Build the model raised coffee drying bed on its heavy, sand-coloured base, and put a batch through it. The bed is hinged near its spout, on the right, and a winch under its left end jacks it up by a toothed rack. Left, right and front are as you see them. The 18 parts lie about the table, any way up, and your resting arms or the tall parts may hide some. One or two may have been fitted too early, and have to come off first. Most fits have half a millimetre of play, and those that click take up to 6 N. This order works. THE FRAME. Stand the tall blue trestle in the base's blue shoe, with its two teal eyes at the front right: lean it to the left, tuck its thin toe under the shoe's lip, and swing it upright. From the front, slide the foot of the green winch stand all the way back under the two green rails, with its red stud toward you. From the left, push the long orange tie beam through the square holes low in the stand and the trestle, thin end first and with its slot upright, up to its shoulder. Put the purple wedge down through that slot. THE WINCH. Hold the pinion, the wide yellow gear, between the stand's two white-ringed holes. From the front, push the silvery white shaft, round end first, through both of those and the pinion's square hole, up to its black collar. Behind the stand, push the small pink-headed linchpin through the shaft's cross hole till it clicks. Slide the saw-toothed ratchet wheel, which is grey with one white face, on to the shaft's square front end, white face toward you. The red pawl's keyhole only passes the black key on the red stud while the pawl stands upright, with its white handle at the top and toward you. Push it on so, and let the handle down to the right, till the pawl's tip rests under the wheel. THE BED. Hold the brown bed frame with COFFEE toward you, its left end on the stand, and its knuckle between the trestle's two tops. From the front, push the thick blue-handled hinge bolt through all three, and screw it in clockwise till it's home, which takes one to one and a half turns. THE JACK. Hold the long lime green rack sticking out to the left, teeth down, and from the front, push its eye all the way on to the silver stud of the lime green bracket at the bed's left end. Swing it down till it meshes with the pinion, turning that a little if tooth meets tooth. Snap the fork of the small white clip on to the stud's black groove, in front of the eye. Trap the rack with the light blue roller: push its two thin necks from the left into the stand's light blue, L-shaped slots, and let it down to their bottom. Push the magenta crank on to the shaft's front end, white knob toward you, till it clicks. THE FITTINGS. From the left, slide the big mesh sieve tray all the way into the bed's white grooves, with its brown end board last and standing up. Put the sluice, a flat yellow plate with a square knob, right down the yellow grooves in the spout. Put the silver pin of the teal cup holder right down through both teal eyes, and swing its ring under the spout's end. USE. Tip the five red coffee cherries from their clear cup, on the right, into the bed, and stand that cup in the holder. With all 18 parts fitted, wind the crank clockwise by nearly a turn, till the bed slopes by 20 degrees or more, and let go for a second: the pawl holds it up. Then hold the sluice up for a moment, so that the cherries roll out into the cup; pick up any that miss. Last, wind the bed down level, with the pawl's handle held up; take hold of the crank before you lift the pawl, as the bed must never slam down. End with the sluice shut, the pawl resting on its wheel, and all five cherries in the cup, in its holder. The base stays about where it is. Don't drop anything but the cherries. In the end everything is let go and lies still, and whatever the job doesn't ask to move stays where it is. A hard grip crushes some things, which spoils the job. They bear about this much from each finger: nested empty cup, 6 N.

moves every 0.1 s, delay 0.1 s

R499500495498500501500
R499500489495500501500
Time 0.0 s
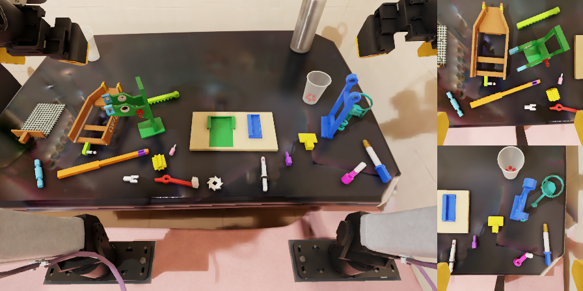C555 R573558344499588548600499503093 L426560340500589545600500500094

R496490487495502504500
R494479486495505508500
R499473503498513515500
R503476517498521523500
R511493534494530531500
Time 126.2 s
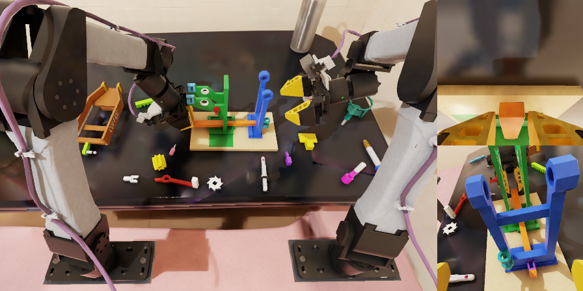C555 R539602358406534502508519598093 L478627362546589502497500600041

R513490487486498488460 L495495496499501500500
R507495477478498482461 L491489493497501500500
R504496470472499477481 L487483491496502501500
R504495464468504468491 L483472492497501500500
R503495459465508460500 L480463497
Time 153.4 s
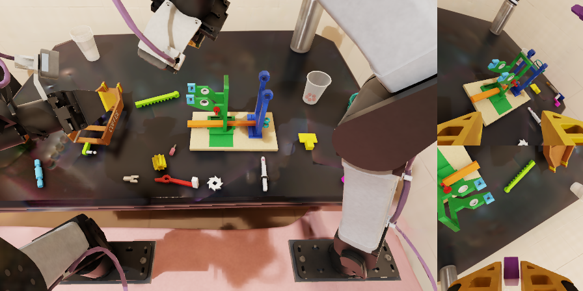C555 R485554349473585545415457530010 L446577335575518563561444443041

R509523516482502507491
R508525515481502508491
R512527515479502509491
R514528514478503511491
R518532513475504513491
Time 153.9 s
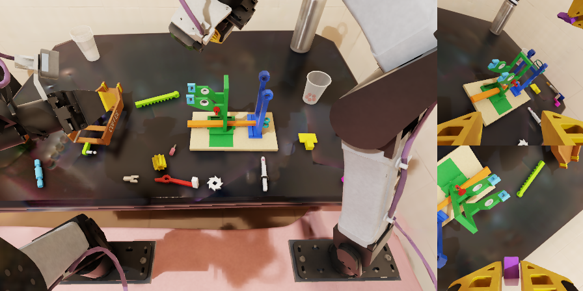C555 R496558356467590529422457545010 L446577335575518563561444443041

R521536511472505515491
R524533508469506521491
R526529505467508527491
R536528505465513534491
R545525505465518540491
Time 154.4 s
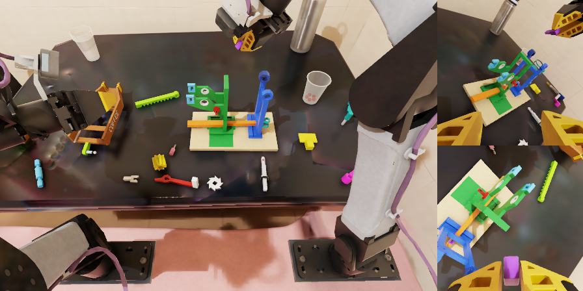C555 R513570362450587504442463572010 L446577335575518563561444443041

R550521506470523543491
R550513507476526545491
R542510507484526542491
R538511510490525538491
R528516508493520531491
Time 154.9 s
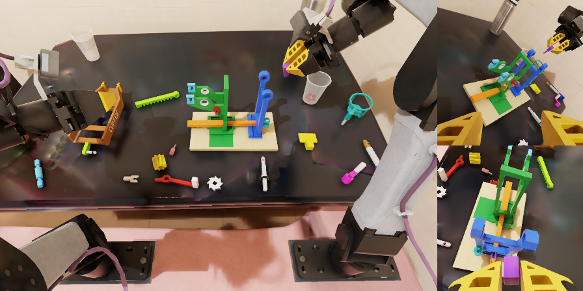C555 R540583364418557501490483598010 L446577335575518563561444443041

R521520507496516525491
R510525507498511518491
R504532508498507514491
R497542510499503510491
R493552511497502509491
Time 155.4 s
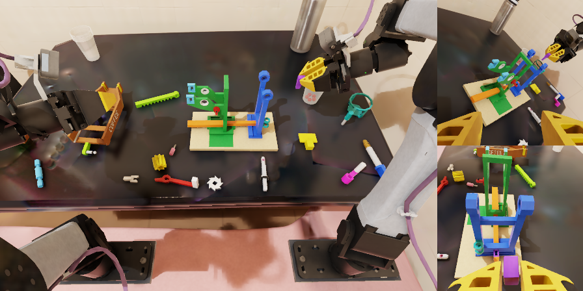C555 R546591364410542512507487599010 L446577335575518563561444443041

R488561508495502508491
R483564506494502508491
R476553501493502508491
R469542497492501508491
R471527494493500507491
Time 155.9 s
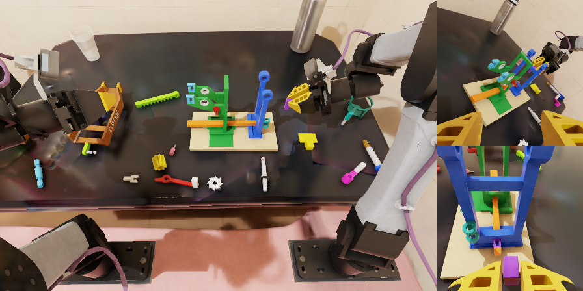C555 R542611364409540510508494599010 L446577335575518563561444443041

R475517493494500507491
R484510496496501506491
R490506497496501506491
R492503499497501506491
R493502498497501506491
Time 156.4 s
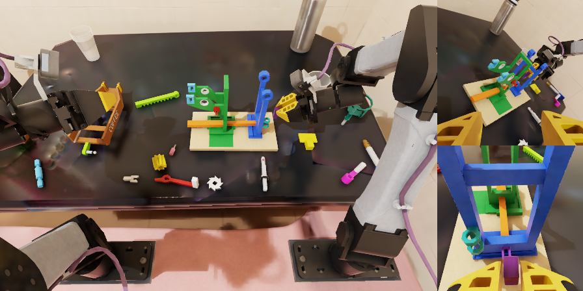C555 R537615363408540508507496600010 L446577335575518563561444443041

R493502498497501506491
R493502498497501506491
R493503497497501505491
R495504497497500504491
R497504498498500502491
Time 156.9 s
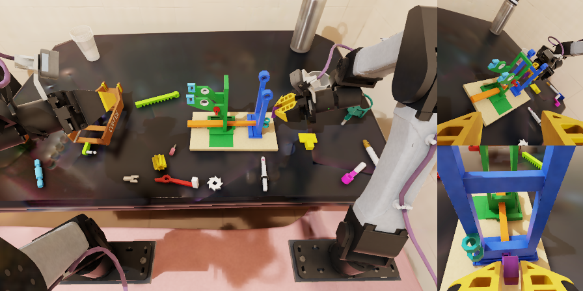C555 R536614362407536508508498600010 L446577335575518563561444443041

R499504500
R500503500
R500503499
R500502499
hold
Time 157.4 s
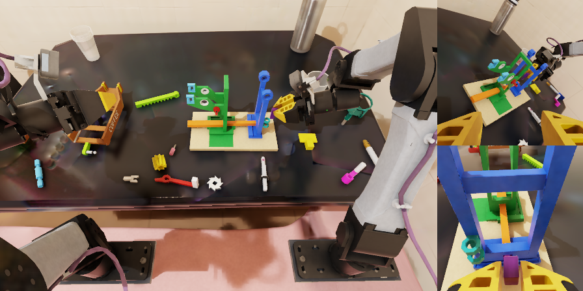C555 R535615362406535508508499600010 L446577335575518563561444443041

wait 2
R499502502500501499491
R498503505
R494503505
R491502505501502499491
R489502503
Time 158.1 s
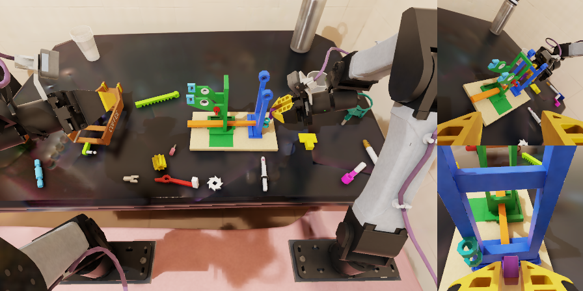C555 R534617363407535508508500600010 L446577335575518563561444443041

R488499503502501498491
R491496504504500498491
R493499501504499496491
R497499501504500496491
R500498501503500496491
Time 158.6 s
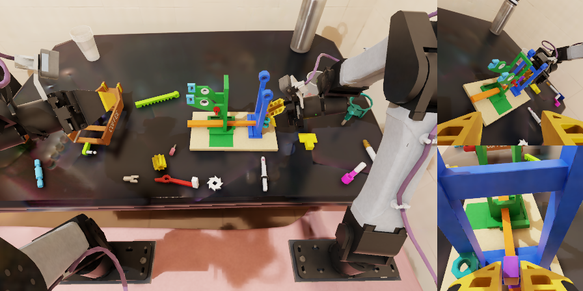C555 R529618362406532507509503600010 L446577335575518563561444443041

R501498502503500495491
R501499501503500495491
R501499501503500495491
R501498501504500495491
R501499501503500495491
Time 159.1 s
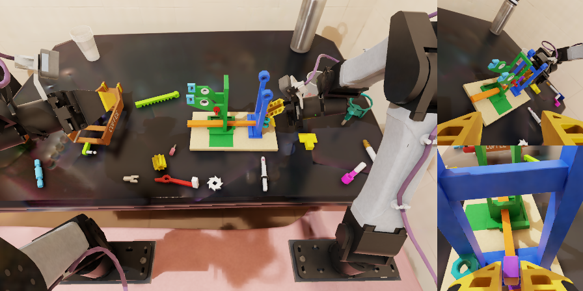C555 R529618362406533508509503600010 L446577335575518563561444443041

R501499502503500496491
R502499502502500497491
R501499501
R502499501
R501499501
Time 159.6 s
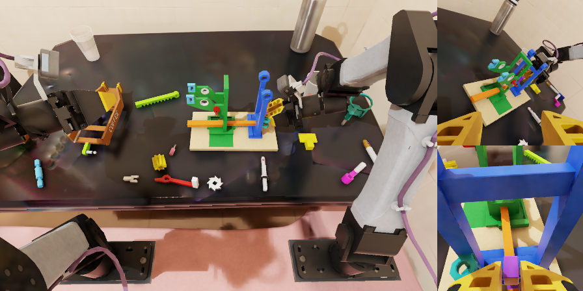C555 R529618362407536508509500600010 L446577335575518563561444443041

R501499501
R501498500
R501498500
R501498500
R500498500
R500498500
R500498500
R500498500
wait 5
R500500499
R500500499500499501491
R500502499
R500503500500498501491
R500505501
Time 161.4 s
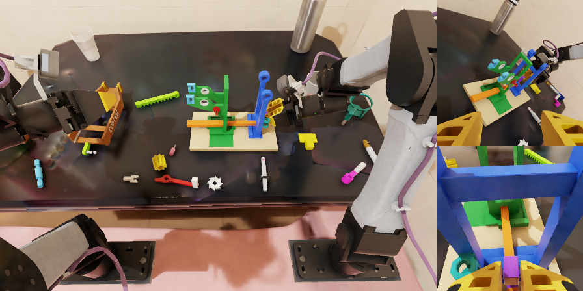C555 R529618362407537508508499600010 L446577335575518563561444443041

R500507502500498501491
R499509502
R499511502498498501491
R499512502497499501491
R500511502497499501491
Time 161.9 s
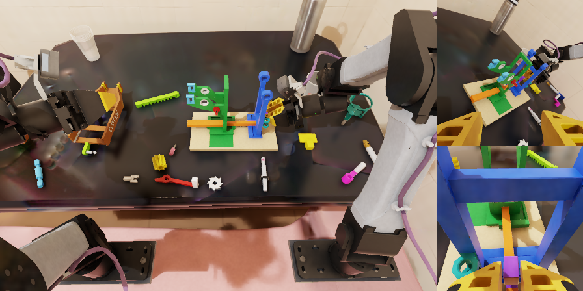C555 R529618362407537507506496600010 L446577335575518563561444443041

R500511502497499501491
R500510502497499501491
R500510502496500501491
R500510501496500501491
R500509501
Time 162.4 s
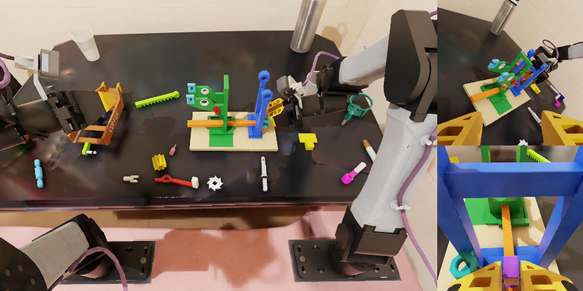C555 R529619362407536506506498600010 L446577335575518563561444443041

R500508501
R500507501
R501507500
R501507500
R502507501
R501506499
R501506498500499498491
R501506498500498498491
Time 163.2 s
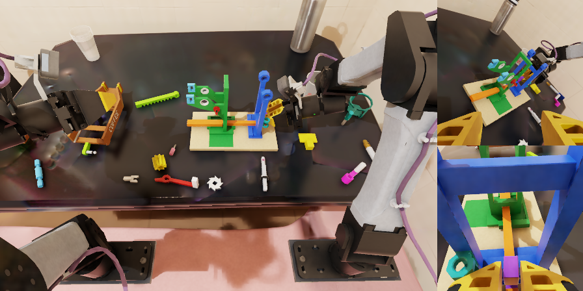C555 R529619362406534506506500600010 L446577335575518563561444443041

R501505498500498498491
R502504498500498498491
R502503498500498498491
R501501498500497498491
R500498498
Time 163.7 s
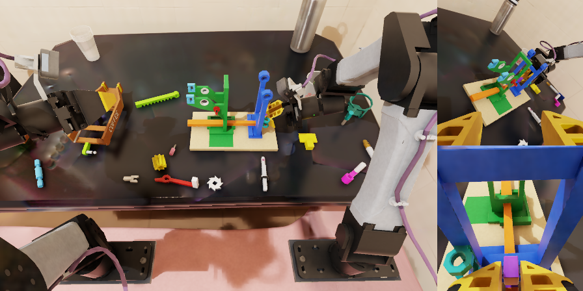C555 R529621362406534503504500600010 L446577335575518563561444443041

R501497498
R501497498
R501497499500498498491
R500497499
R501499500
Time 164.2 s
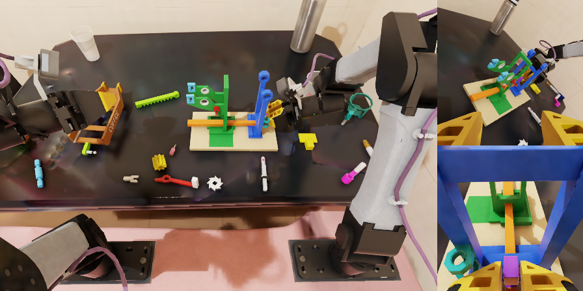C555 R529620362406535502502500600010 L446577335575518563561444443041

R501501501501498499491
R500502501
R500503502
R500503501
R500504501501501499491
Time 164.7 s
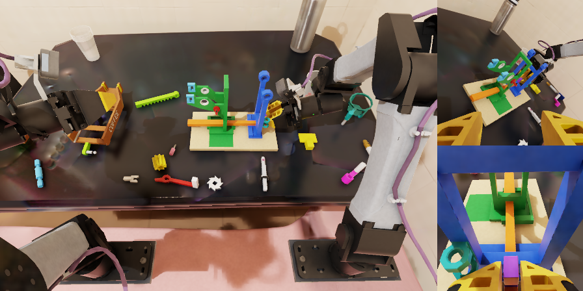C555 R529621362406534500500500600010 L446577335575518563561444443041

R500505500
R500506499
R500506499
R500506499
R500506499
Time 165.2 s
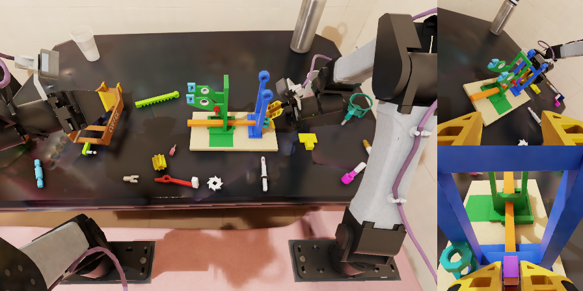C555 R529621362406534501501500600010 L446577335575518563561444443041

R501506499
R501506499
R501506500
R501506499
R501506500501500497491
R501506500501500497491
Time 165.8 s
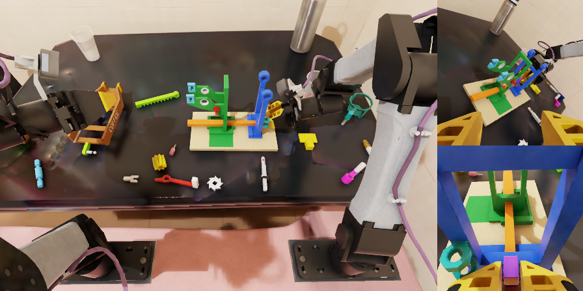C555 R529621362406533501501500600010 L446577335575518563561444443041

R501506500501500497491
R501503500501500498491 L502501497500501500500
R501500500500500500491 L503503494
R501501500500500500514 L502503491500502501500
R501501500500500500508 L500502490
R502500498499500500506 L497501491496501501514
R503497495 L496498492495501501514
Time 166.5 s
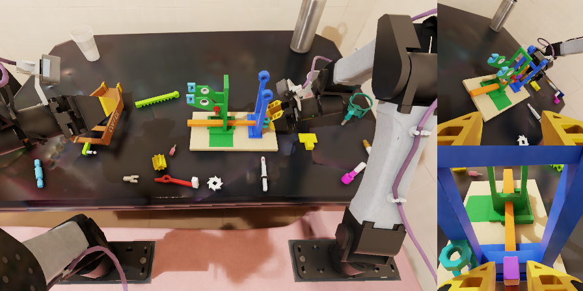C555 R529622362406533501501501600018 L446579333576519562560443444048

R507494495 L500502492489503502508
R510493494499499500500 L505510492483505503500
R516490493 L510518489476507505500
R520487494 L514522488473508506500
R523489496497499499500 L515528485468508508500
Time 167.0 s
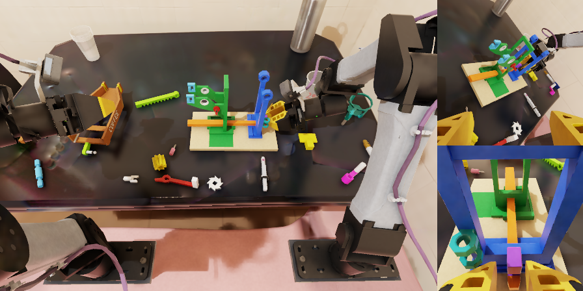C555 R533621362406533501501499600018 L446581332578532554560436452055

R523492499496500498500 L514532484464506510500
R520493494494500496500 L511536483460503513500
R517492488492501494500 L508539482458501517500
R515490484491501493500 L503543483456495524500
R516487483491501492500 L497547486455490531500
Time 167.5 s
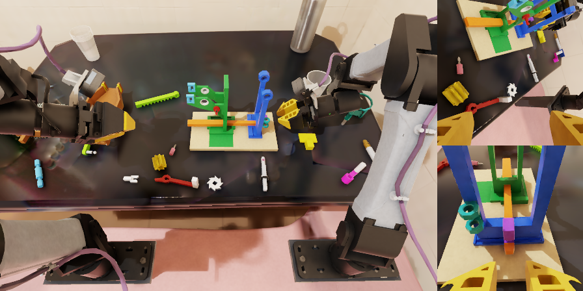C555 R541622362408538501502502600018 L453594326575562526567429477055

R517484481490502490515 L490547494460481541500
R518481478490502489515 L484546503466473550500
R522480473486504486509 L485537515481468552500
R526482468483505484500 L488528525494466552500
R529482463481507482500 L493519532507468543500
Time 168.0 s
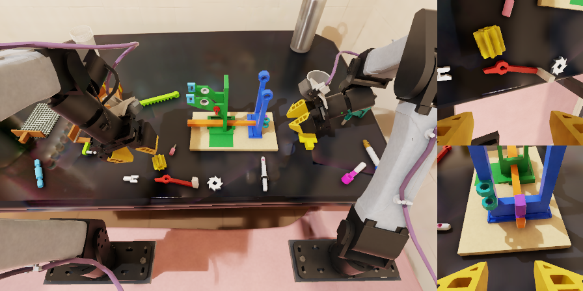C555 R548620357414551500506509599033 L457609322530595501595470513055

R529481460480508481500 L499513535516472535500
R522482458478508480500 L501512532517480524500
R517484458477509480500 L503516526515487516500
R510488458476509481500 L495520515508491511500
R506491458475509481500 L489522506504493510500
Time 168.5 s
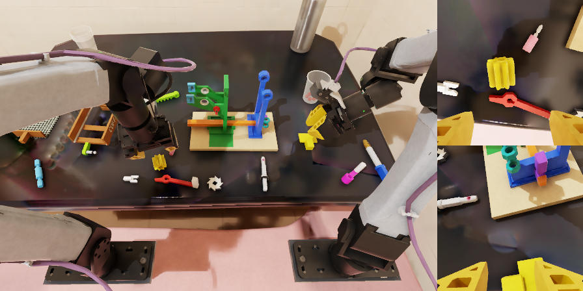C555 R557617347429570496519524595033 L462615329503599514596493527055

R503493458474510478500 L488515504502495508500
R502494457473512476500 L490509505503497507500
R498494456473513472500 L492505505503498505500
R498495456473516470500 L492504504503498505500
R497497456475519466500 L492504503503498505500
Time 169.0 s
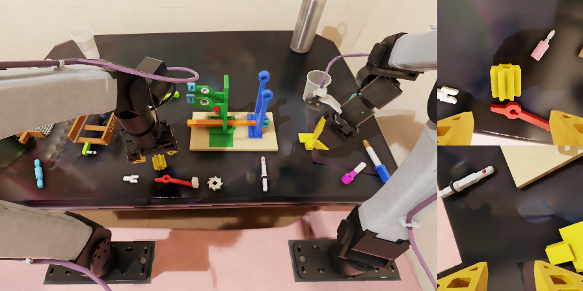C555 R557618336450585482539540583033 L461618329501599514595495530055

R498499456477522462500 L493503503502498506500
R498500459483526457500 L493502503502498505500
R499501463489529452500 L496501503502499503500
R498501469500533450500 L498501502
R498502477510535449500
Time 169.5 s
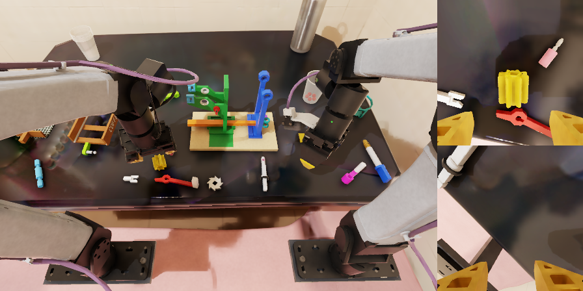C555 R551620320490595469572528563033 L459619330496599516595498532055

R494502484526539453500
R491501490538541456500
R486498493551540468500
R482495497561539478500
R478492497566536495500
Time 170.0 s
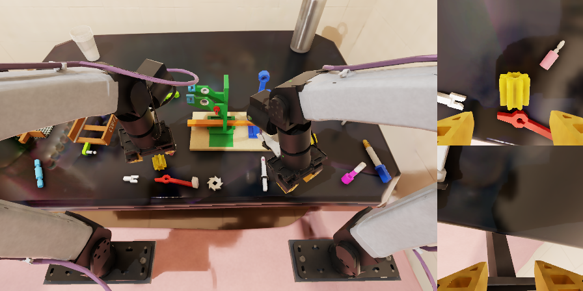C555 R542623310533594499587470539033 L458619330496599516595499532055

R474489498569533508500
R472488498563527521500
R471487498556521530500
R475488501545516534500
R477488505536513534500
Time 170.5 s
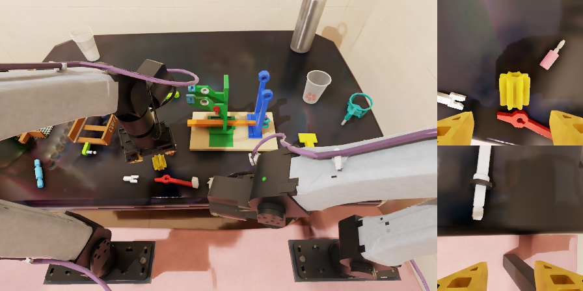C555 R531623302523583550596471504033 L458619330496599516595499532055

R480490508528509531500
R481492509522505527500
R486492510516503520500
R490490510513503515500
R493488510510503510500
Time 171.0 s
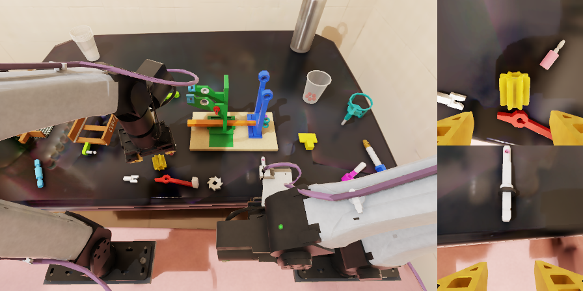C555 R526624302508577564600494495033 L458619330496599516595499532055

R496489509509502507500
R498489509508501506500
R498490508508501505500
R499491507507500504500
R500494505505500503500
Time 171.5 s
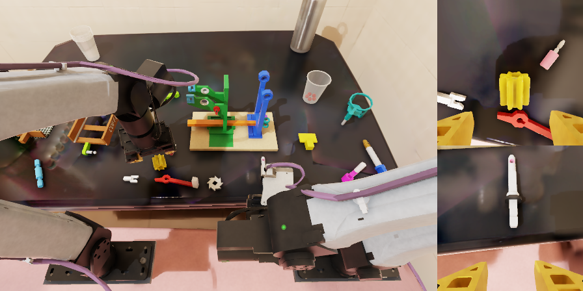C555 R525622303505574567600500493033 L458619330496599516595499532055

R501496503503500501500
R500498502
hold
hold
hold
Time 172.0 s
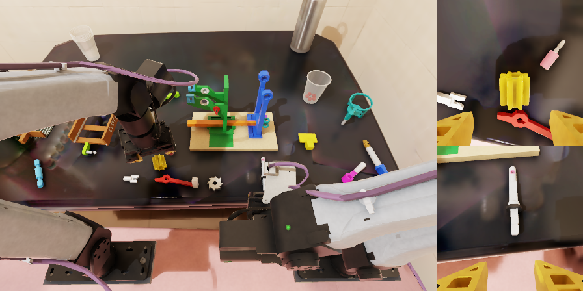C555 R525621304504572570600502493033 L458619330496599516595499532055

hold
R499505503500498500500
R498509506500497501500
R504512508500499499500
R508510510500501498500
R505506508
R502503505
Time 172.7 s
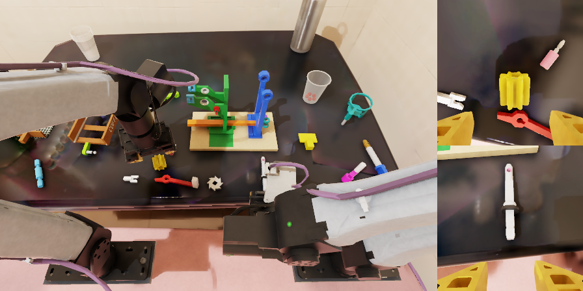C555 R527625306505572570600501492033 L458619330496599516595499532055

R500501502
hold
hold
hold
hold
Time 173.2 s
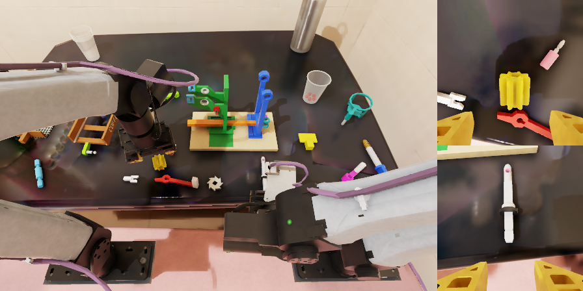C555 R527625307504572570600501493033 L458619330496599516595499532055

hold
hold
hold
hold
R494501503501499502500 L503502506502500499500
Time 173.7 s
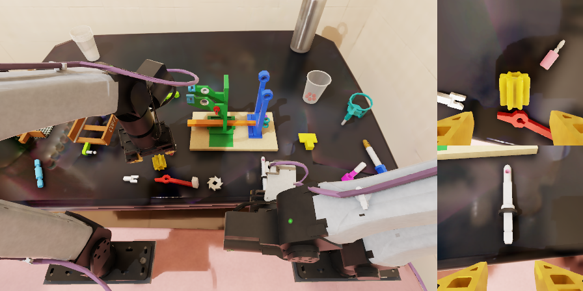C555 R527625307504572570600500493033 L458619330496599516595499532055

R488502505502497504500 L506505512505500498500
R488506511502497504500 L506516513504500498500
R489511516502498503500 L505527512503500498500
R494514518 L501529506500500500500
R495515517501499500500 L498526503498500500500
